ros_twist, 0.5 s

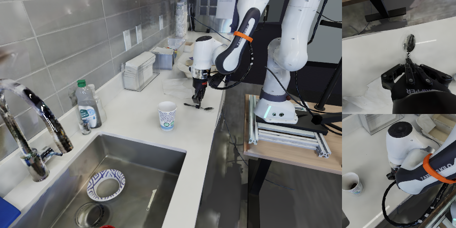R 360 156 187, -1 1 -100, 17 98 1, 7. Camera 214 1039 742, 26 -78 -57, -95 -32 0

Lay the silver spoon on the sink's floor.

twist: {linear: {x: 0.033, y: 0.072, z: 0.133}, angular: {x: -0.01, y: -0.03, z: -0.21}}
gripper: {position: 0.000}
